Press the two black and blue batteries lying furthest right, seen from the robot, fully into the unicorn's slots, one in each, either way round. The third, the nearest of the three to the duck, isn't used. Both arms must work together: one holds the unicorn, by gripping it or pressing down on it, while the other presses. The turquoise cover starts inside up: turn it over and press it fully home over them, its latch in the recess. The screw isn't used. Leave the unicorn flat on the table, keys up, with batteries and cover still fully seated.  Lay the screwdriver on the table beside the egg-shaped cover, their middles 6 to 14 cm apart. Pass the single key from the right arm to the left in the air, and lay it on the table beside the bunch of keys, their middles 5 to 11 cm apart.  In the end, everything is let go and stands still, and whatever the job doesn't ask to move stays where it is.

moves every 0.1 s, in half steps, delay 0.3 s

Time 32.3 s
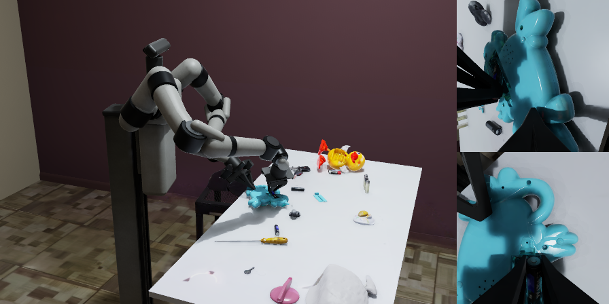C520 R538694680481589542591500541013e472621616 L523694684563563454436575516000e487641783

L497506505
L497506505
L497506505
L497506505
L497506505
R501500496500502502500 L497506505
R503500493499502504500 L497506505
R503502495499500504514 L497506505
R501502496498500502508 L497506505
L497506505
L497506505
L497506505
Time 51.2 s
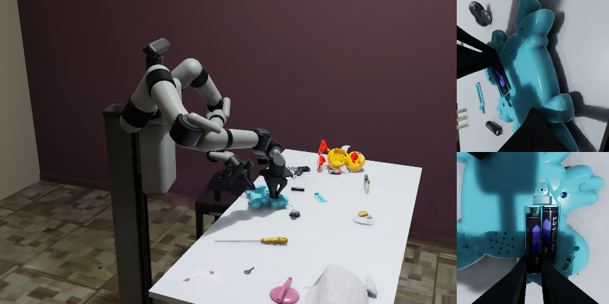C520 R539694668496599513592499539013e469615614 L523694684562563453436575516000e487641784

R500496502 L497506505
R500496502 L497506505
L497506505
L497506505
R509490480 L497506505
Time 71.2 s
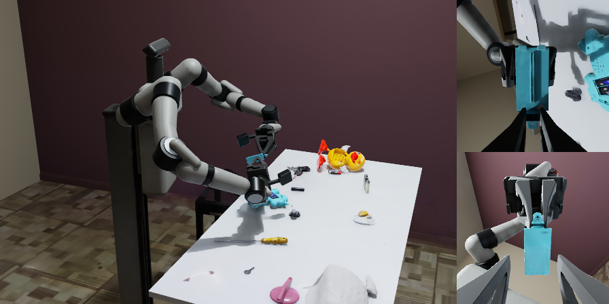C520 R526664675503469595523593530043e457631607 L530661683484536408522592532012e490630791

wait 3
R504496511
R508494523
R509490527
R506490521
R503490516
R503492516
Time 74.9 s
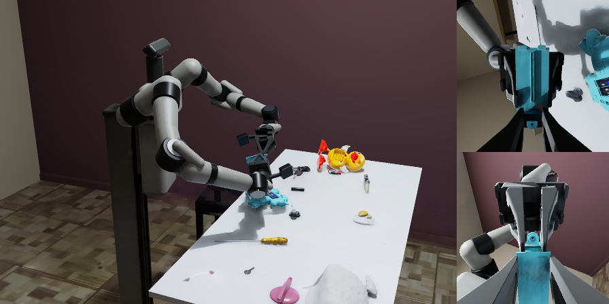C520 R528662683503469595523593529028e459632609 L530661683484536408522592532020e490630791

hold
L505490530
L510478557
L515480562
R500504488492494491500 L505498532510504490506
R500508476486488480500 L495508505519514481506
R502506467484486476500 L493508495522518474500e514500485
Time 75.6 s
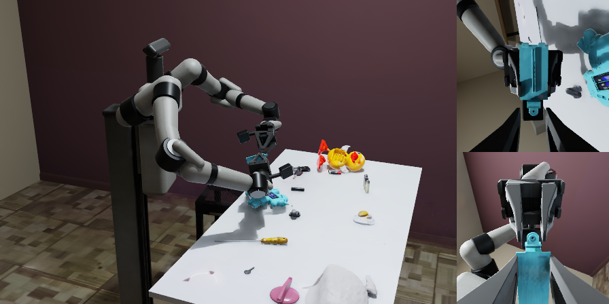C520 R528662683503469595523593529028e459632609 L531659689484535408523592531023e489628793

R503504469484486476500 L496506490522518474500e515502483
R503504471484484476500 L494508491522516474500
R503506469485484474500 L495510493522516474500
R503504469485486474500 L491510493522518476500
R501506469484486476500 L491512493522518476500
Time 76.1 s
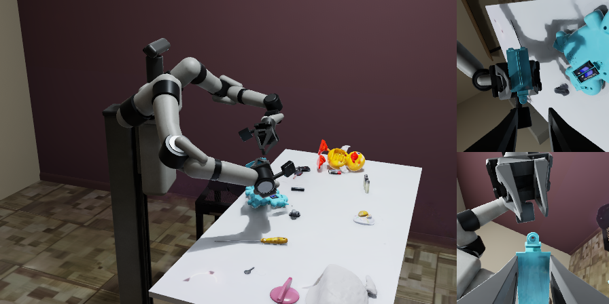C520 R526665677487483598535591521028e461630609 L531661691482553417542580542028e490625792

R501506469484484476500 L492510491522518474500
R503506467484484476500 L493508493524518474500
R504506473484486476500 L493510493524518476500
R504506475484486476500 L495508493522518476500
R503506479484484476500 L494508491522518474500
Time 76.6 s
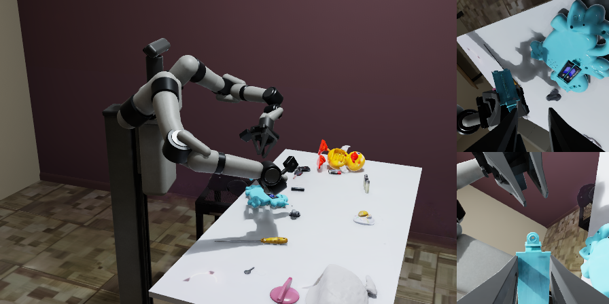C520 R526668670471502596552584514028e464625610 L529665690484572433565559548028e494623788

R503506481483484474500 L493510493522518474500
R507502491483484474500 L493510493522518474500
R505506493484484476500 L495510493524518474500e516460475
R506508497484484476500 L493508493524518474500e516454473
R506510499484484476500 L501502492522516474500
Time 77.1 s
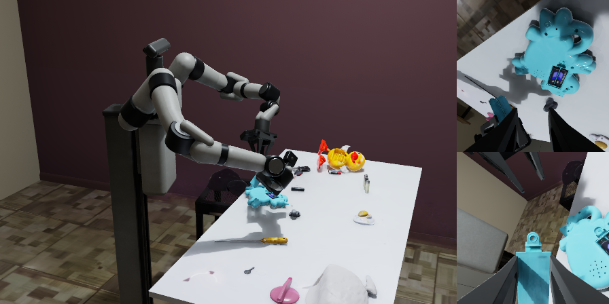C520 R527672664462524589568573509028e466619610 L528668689493587451582533546028e498620782

R506512499482484475500e507474505 L507504493522516472500
R506510499482484475500e505470505 L495510495522518474500
R511506496482486475500 L495510495522518474500e510452466
R511506494483486474500 L497506494524518474500e509442460
R506510499483484474500 L504500489522516472500
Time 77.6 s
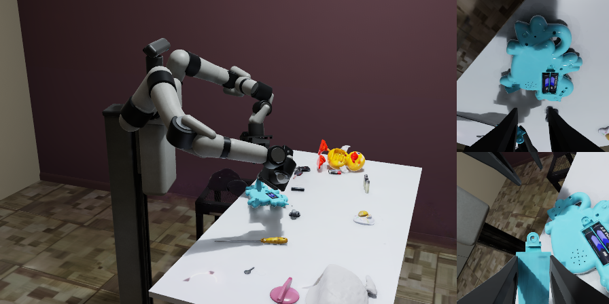C520 R527675664456545578580559511028e467615611 L526671687507595470593504536028e502612775

R506514499482486477500 L506500489522516472500
R508512501482486475500 L495510495524518476500
R511508506483486474500e503470508 L495510495522516476500e501448449
R511508514483486474500e506470509 L497506494522516474500e497440444
R515506518482486475500 L503500491522516472500
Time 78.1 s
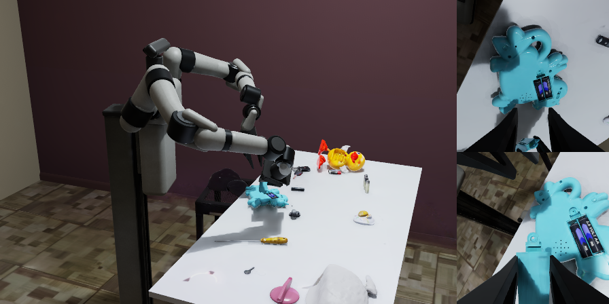C520 R530678664460568561590540516028e467611612 L525675686528595489595474517028e504602764

R517504526483484474500 L502500486522516472500
R513506528483482474500 L496508490522518474500
R510510525483484474500 L496508490522518476500
R512508524483484474500 L498506490522516476500e481454422
R514508524482486477500 L498506490522516474500e476452417
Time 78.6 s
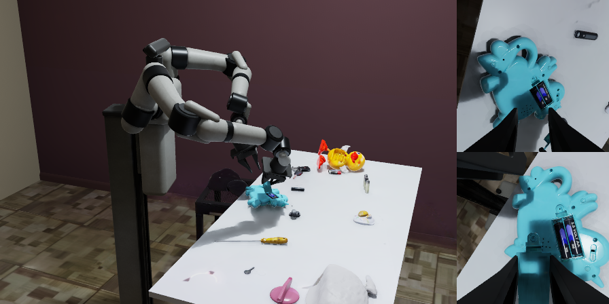C520 R532681668468583546594524522028e468606613 L524677685547588502588453498028e504593751

R515508526482486477500 L498502486522518472500
R515508526483486474500 L498502486522518472500
R514506524483486474500 L496508490522518476500
R508502513489492486500 L498504490512510486500
R507504507495496493500 L499506494505504491471e484492466
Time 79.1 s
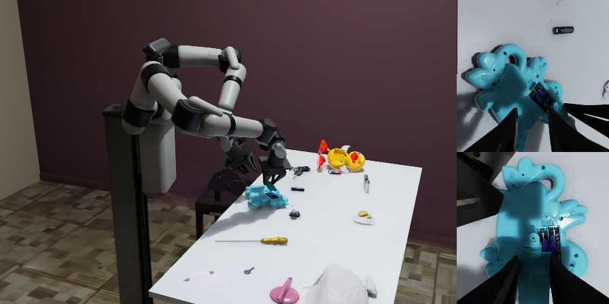C520 R535685675483595527594506535028e471604616 L522680684568573511572437471028e500585732

R508508501497500494500 L504512497503502493471e487496472
R504512499 L502514500505502495486
R502512502497500496500 L501512496503502495500
R502510500e502502502 L500508500e503510493
R500510500 L500510500502500498500
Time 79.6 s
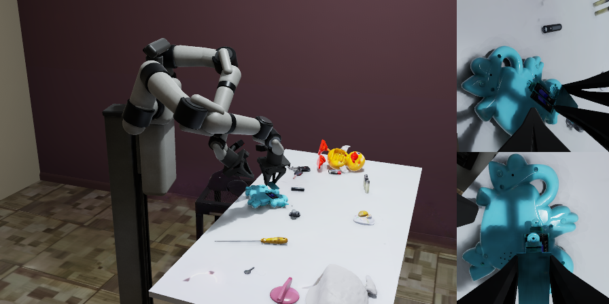C520 R536686677490597521592501539028e472603618 L522682682574566511565434462000e496584722

R504508501499500496500 L500514502504500497500
R504512501 L500514500503502495500
R500510500 L498510500
R502506498 L498504500
R501502496
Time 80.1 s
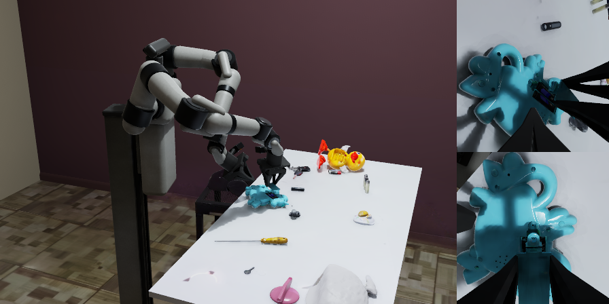C520 R537688678491598520591500541028e472604618 L522685682576564512562433460000e496586720

R503502495
R501502496
R501502496
R502502498
hold
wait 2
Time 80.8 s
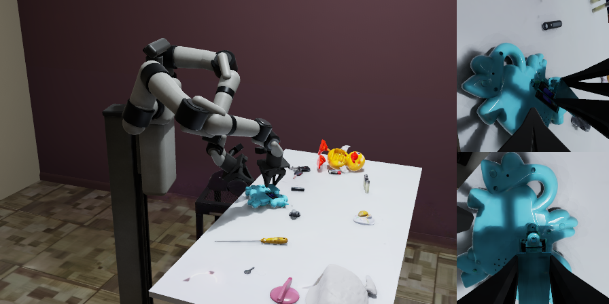C520 R537689678492598520591499541028e473604618 L522685682577563512561433459000e496587719

R500502498498498500500 L507516507
R500504500 L512528512
R498504502 L510526510500498500500
R497502505 L502522500
R496504501 L499520494
R496504501 L497518496
R498504502 L495512497
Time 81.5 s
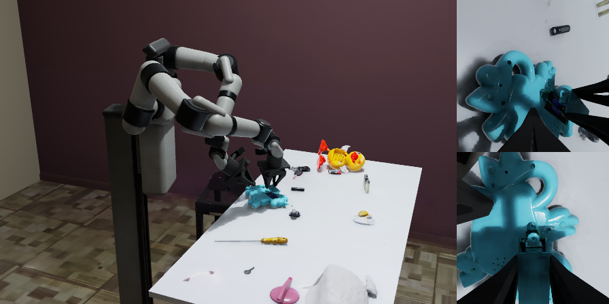C520 R537690678492598519591500541028e473605618 L524691684577563513562432461000e497590719

R498504502 L494510499
R498504502 L492508499
R498504502 L490508500
R498504502 L490510500
L488510500
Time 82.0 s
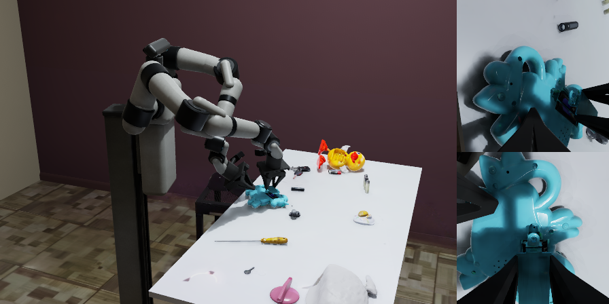C520 R536691677491598519591500541028e473605618 L523694685577563513562432460000e498593718

L490510500
L490510500
L490508500
L490508500
L490508502
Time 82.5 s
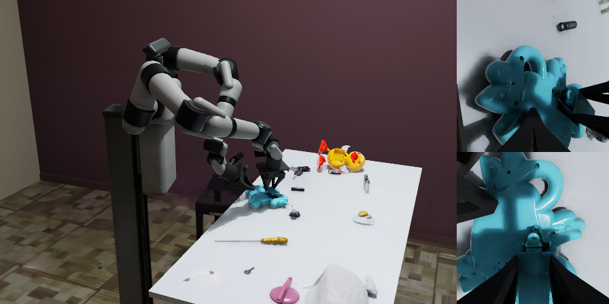C520 R536691678491598519591500541028e473606618 L523694685578561512560431460000e498593717

L490508500
L490508500
L490508500
L490508502
L490508500
L490508500
L490508500
L490508502
R500502502500498498500 L490508500
R498504502 L490508500
R496510503 L490508502
R498512502 L490508500
R498510502 L490508500
R498510502 L490508502
R500512502 L490510500
R498510502 L490508500
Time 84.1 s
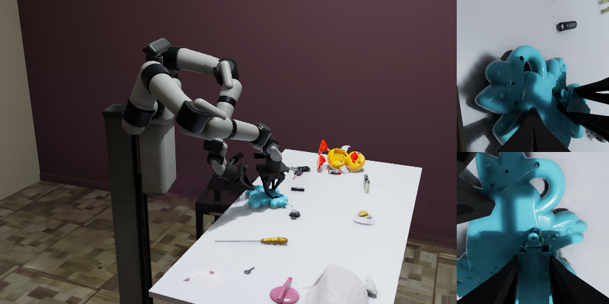C520 R536693678492598519591499541028e473606619 L523694685578561512560431460000e498593717

R498506500 L490508500
R496502499 L490510502
R496502499 L490510502
R496502499 L490508502
L490508500
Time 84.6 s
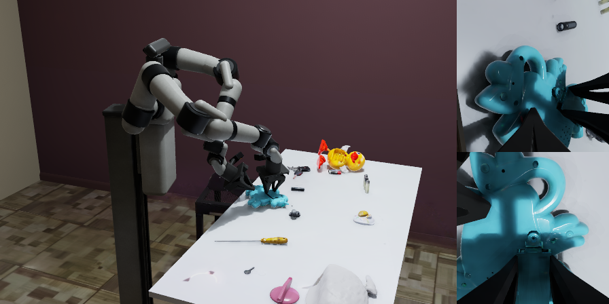C520 R536695678493598519591499542028e474607619 L523694685578561512560431460000e498593717

L490508500
L490510500
L490510502
L490508502
L490508500
L490508502
L490508502
L490508502
R500500500502500500517 L490508502
R500500500502500500517 L490508502
R500502498500500500511 L490508502
L490508502
L492508501
L490508502
R500480500 L490508502
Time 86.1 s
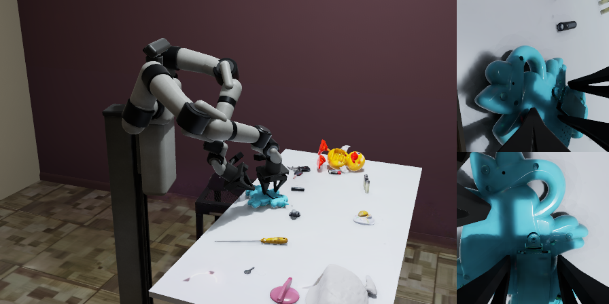C520 R536695678493598520591498542043e474607619 L523694685578561512560431460000e498593717

R500460500 L490508502
R502464498500502500469 L490508502
R512474498499502496469 L492508501
R510486498498502498482 L492508501
R502494498 L490508502
R502494498 L490508502
R502494498 L490508502
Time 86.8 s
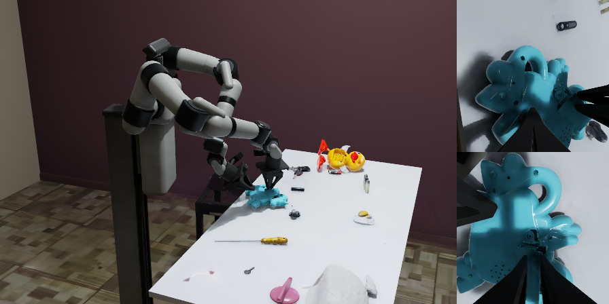C520 R536691678493598520591498542011e473605618 L523694684578561512560431460000e498593717

R502496498 L490508502
R503506495 L490508502
R505514495 L490508502
R505518493500500502500 L490508502
R503518493 L490508502
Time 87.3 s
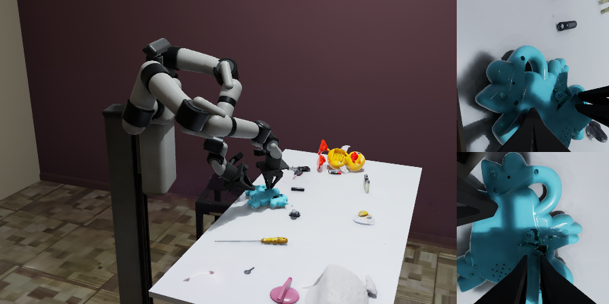C520 R536691678492598519591499542011e473605618 L523694684578561512560431460000e498593717

R501516496 L490508502
R500518498 L490508502
R500516498 L488508502
R496520499 L488508502
R495526497 L490508502
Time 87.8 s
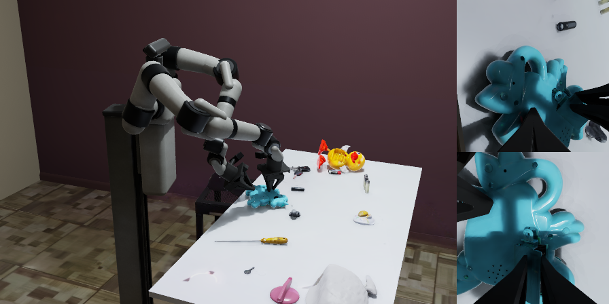C520 R537693677492598519591500541012e474606619 L523694684578561512560431460000e498593717

R495524497 L490508502
R493522495 L488510502
R491522495 L488508502
R491520495 L488510502
R491520495 L488510502
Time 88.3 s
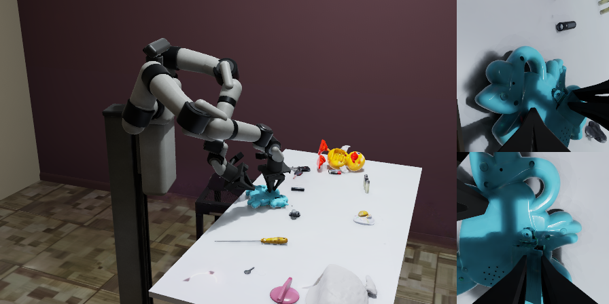C520 R538694678492598519591499542013e474607619 L523694684579561512560431460000e498593717

R491520495 L488510502
R491520495 L488510502
R491520495 L488510502
R489518496 L488508502
R489518496 L488508502
R489518496 L488510502
R489518496 L490508502
R489518496 L488508502
R489518496 L488510502
R493510497 L488508502
R498502500 L488508502
R498502500499500504506 L488510502
R500504500498498502506 L490508502
R500504500 L488508502
L488510502
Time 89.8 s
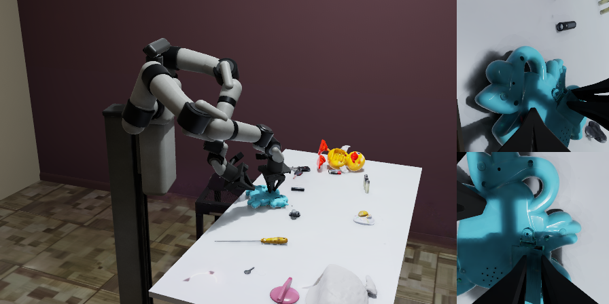C520 R538694678492598519591499542014e474607619 L523694684579561512560431460000e498593717

L488510502
L488508502
R500492500 L488508502
R500482500 L488508502
R500474502 L490508502
R502470500 L490508502
R502478498502502500493 L490508504
R501486494504504499493 L490508504
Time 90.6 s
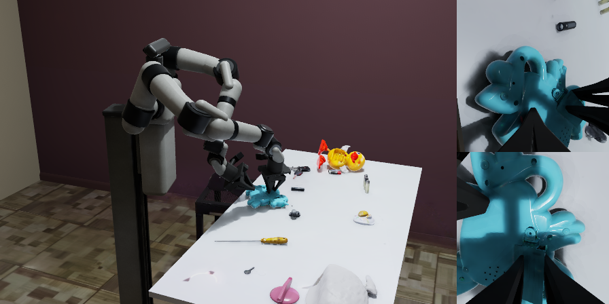C520 R537694677491598518591501542018e474607619 L523694684578561512560431460000e498593717

R498492490 L490508504
R498496490502504500500 L490508504
R499496496 L490508504
R502494502 L490508504
R505492503 L490508504
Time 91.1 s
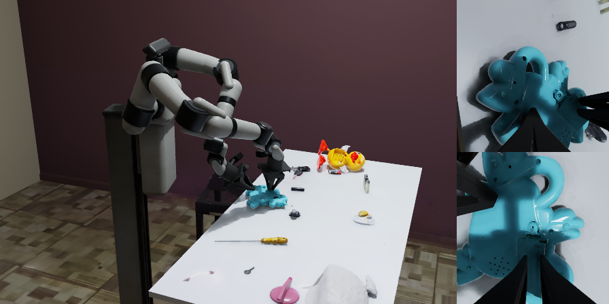C520 R537691675490598519592501540011e473605618 L523694684578561512560431460000e498593717

R505492505 L490508504
R505492505 L490508504
R505492505 L490508504
R503494504 L490508504
R502496502 L490508504
R502496502 L490508504
L490508504
L490508504
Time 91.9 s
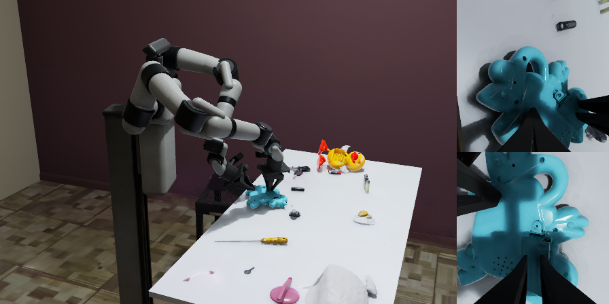C520 R536691675490597520592502539011e472605618 L523694684578561512560431460000e498593717

L490508504
L490508504
R500504500501504494500 L490508504
R498506500502508489500 L490508504
R495512497501506496500 L490508504
R495516495 L490508504
R498516500 L490508504
R500518500 L490508504
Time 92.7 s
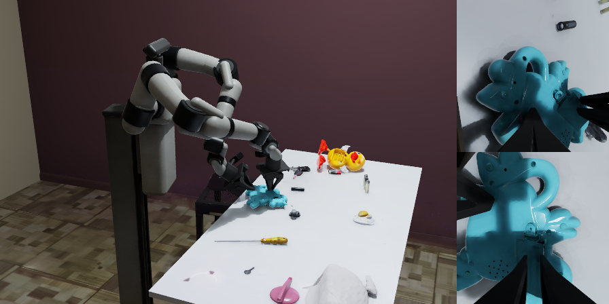C520 R537691676496597522593496537011e471605617 L523694684578561512560431460000e498593717

R500522498 L490508504
R498522498 L490508504
R498516498 L490508504
R498514498 L490508504
R498512498 L490508504
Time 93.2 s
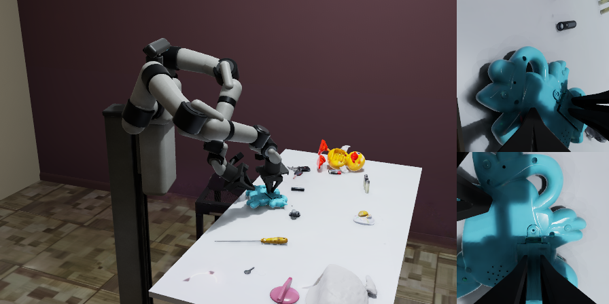C520 R537694676496597523593496536011e471607617 L523694684578561512560431460000e498593717

R496508499 L489508504
R496508501 L489508504
R496508499 L489508504
R498506498 L489508504
R498506498 L489508504
R498504498 L489508504
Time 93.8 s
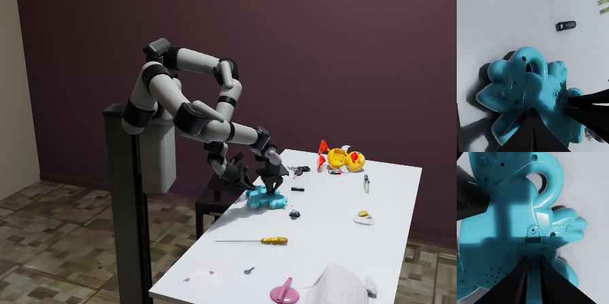C520 R537695676496597522593496536011e472607617 L523694684579561512560431460000e498593717

R496504501 L489508504
R496504501 L489508504
R498504500 L489508504
R496504499 L489508504
R498502498 L489508504
R498502500 L489508504
R496504501 L489508504
R496504499 L489508504
R496486501 L498496500
R498470500 L508484497
R507472491494498499540 L494460499
R517478479487496496540 L480436503
R515486483489498496540 L489444504
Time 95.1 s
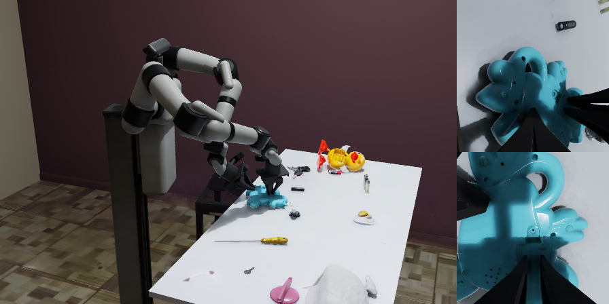C520 R536695676495597522593496536011e472607617 L523694684577563513562432461000e497592718

R514490486489498498540 L503454528497500496500
R517490483487496496533 L503454552495498497500
R516488485491496495516 L505462544495498497500
R516486485491496495500 L509460541493498497500
R519488481487496496500 L502456548489498498500
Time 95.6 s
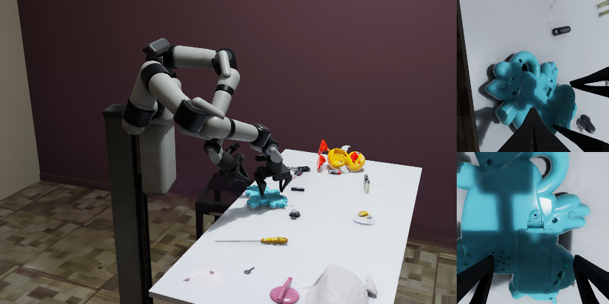C520 R538694672496599515592498539080e472605618 L518685688575565512564434461000e496584723

R516486485489496498500 L503462542494496499500
R516486487489494498500 L517460538493496497540
R519488483487494496500 L522452543491498497540
R514500487491496495500 L535448553492496499540
R508510499 L552448546492496499540
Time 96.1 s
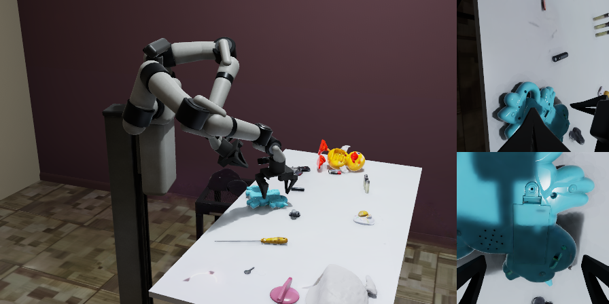C520 R541694667499600505590499543089e473604619 L518677700575566510565432467010e495577740

R505506503 L537464524494496499528
R505508503 L530476523496496501513
R507506503 L536472518496498501500
R505508503 L545466525496496499500e479488542
R505502505 L527480518e478480516
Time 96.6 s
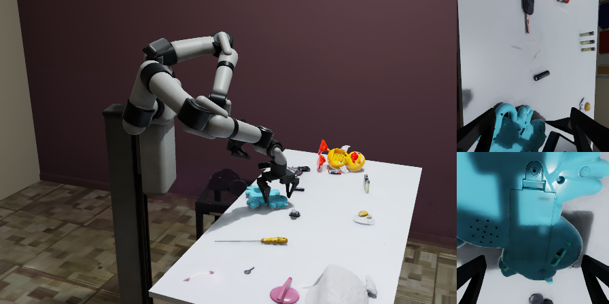C520 R542696665500600500590500544089e475605620 L526668708574567508566430472069e492574757

R507500505 L522480510497500496500
R507500503 L526476508
R507500503 L524476512498498498500
R507498503 L519480507
R507496503 L519480505e480480503
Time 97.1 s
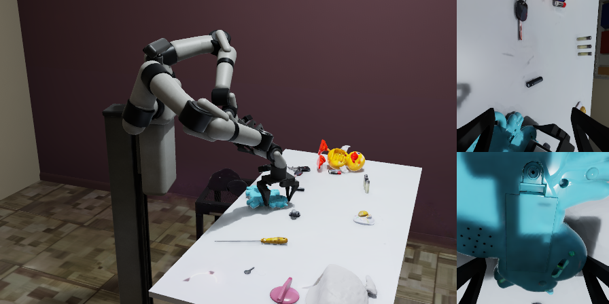C520 R542700666500600500590500544089e475607621 L532664712573568507567431475070e490573764

R507496503 L519478503495500497500e480478501
R507496503 L519478507
R507496503 L519480507
R507496503 L517484507
R507494503 L513486506
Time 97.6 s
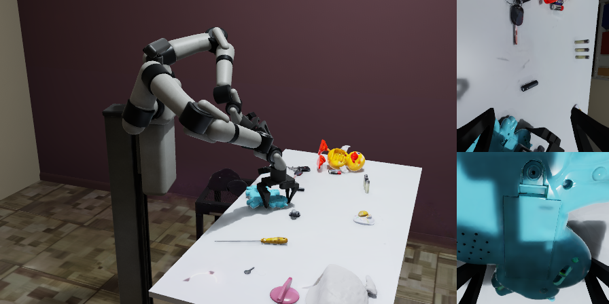C520 R542701665500600500590500544089e475608621 L535662714572569505568431476070e487571766

R505492503 L509488503
R505492503 L507488503
R505492503 L507488503
R505492503 L504492501
R505494503
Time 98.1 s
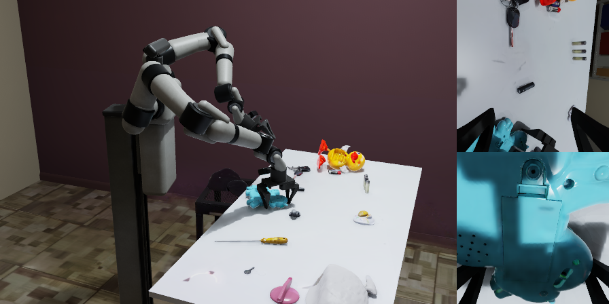C520 R542702665500600500590500544089e476608621 L537661715572569505568431477070e486571767

R502494502
R502496502
R502496500
hold
R502498500500500500460
R502498500500500500460
R500500502500500502460
R500500502500500500460
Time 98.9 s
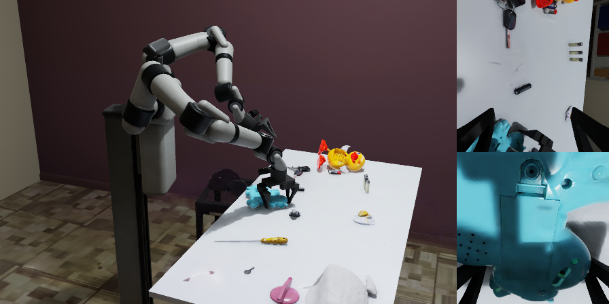C520 R543702665500600500590500544084e476608621 L538660715573568506567430477070e485570767

R500498500500500500460
R500480498 L500500498488504502500
R500462498 L500500498478508504500
R502436498500502502490 L497502507479506506500
R504422497 L499500504481506507500e459476519
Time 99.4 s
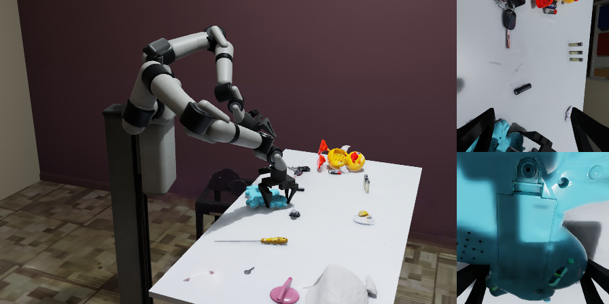C520 R543701666500600501589500545080e475607621 L538659714573568502567429478070e484569769

R503430495500504500490 L498500500483506505500e460470503
R494458499504514511490 L507492503482506501500
R486480498508524521490 L504492497476510504500
R486490500510528525490 L501500506475508506500
R484494503512528524490 L503502508475508506500e466490514
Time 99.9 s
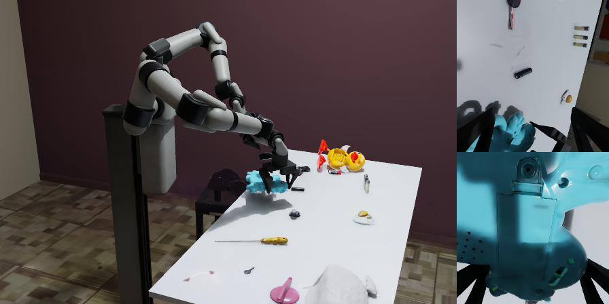C520 R543687667498600502590501543080e473601620 L537660714569571486569430485070e476567774

R483496507512528524490 L503500504475508506500e470486503
R483496505513528526490 L505494503477508506500
R485494505513528526490 L503490491474512504500
R485494505513528526490 L503500508477508506500e490494500
R483494507513528526490 L501502506477508506500
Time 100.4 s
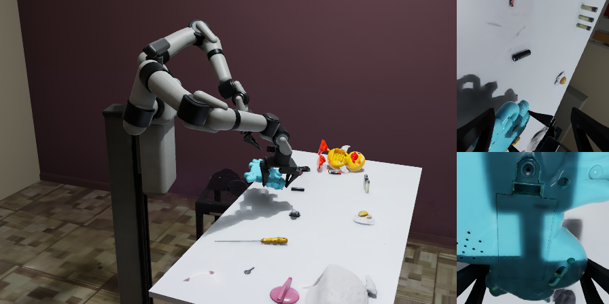C520 R539684668480597515596517521080e474602620 L537660714563569463572431495070e469566780

R483492507512526524490 L501496496475510506500
R483492507512526524490 L500500500475510506500
R483492507513528526490 L500506502477510506500
R485494505513528526490 L498508500477510508500
R483492507513528526490 L497506494477512508500
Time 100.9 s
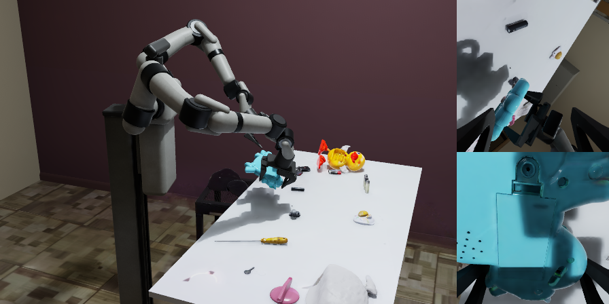C520 R536681669465587534593538499080e475604620 L538658713555558440576435505070e467566781

R483492509513528526490 L498508498477512508500
R485490507515526526490e500506502 L493512497475512508500
R487496504514526524490e500504502 L495512493475510508500
R488496500510528525490 L494512491475510508500
R487494504510528525490 L491504483475510508500
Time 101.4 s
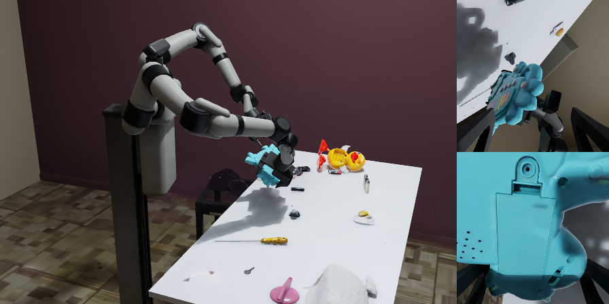C520 R532679672458575552581556484080e476607620 L538657713545547424579440510070e471569781

R489492504512528524490 L490504475477510508500
R488496500512528524490 L488500466475512508500
R488496500512530524490 L489496461475512508500
R488496502512530524490 L487498462475512508500
R488496500512528524490 L486498464473510509500
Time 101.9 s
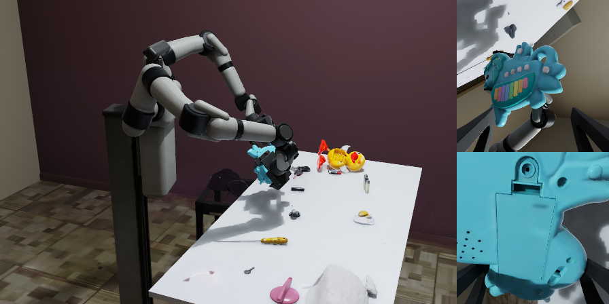C520 R529676673459557571559576474080e475609619 L536656709534529411584449516070e478578781

R488496502510528525490 L486500464473510509500
R488496502511528527490 L487498462475512508500
R488496500512528524490 L489496461475512508500
R486496502512528524490 L487494462473510509500
R486496500510526525490 L486500468477510508500
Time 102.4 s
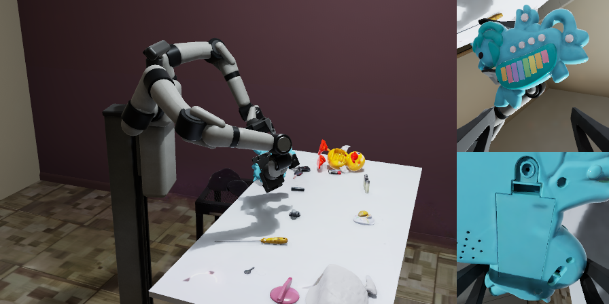C520 R526674674467542585537588471080e472612616 L533653702525511404589457518070e485585780

R488496502510520521490 L491500471481508507500
R492496501509516515490 L492500475483508505500
R494498499505508507490 L493502483489504504500
R492500499503506508490 L495504485493502505500
R492500503504510511490 L495500483490504504500
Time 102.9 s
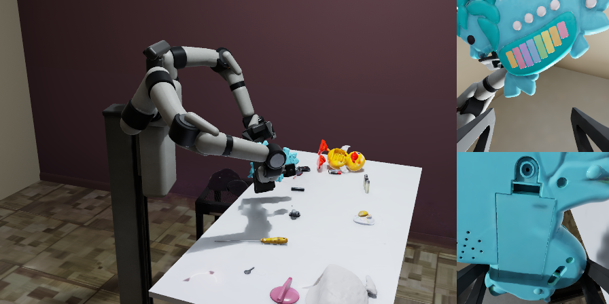C520 R524673675481528594513596475080e468614612 L531651694516493402592465518070e492593778

R490500504504512511490 L495502483489504504500
R488502500504510513490 L497500480489504504500
R490500500506510511490 L495500483489504504500e509532505
R496500499503506506490 L496502489492504503500e505524507
R497504496 L497506496
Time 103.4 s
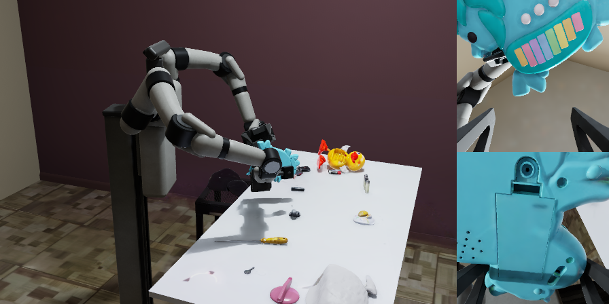C520 R523672676487523597503597478080e466614611 L530650691513485402593468517070e494597776

R498504500 L500508500
L502506498
L502506498
L500504498
hold
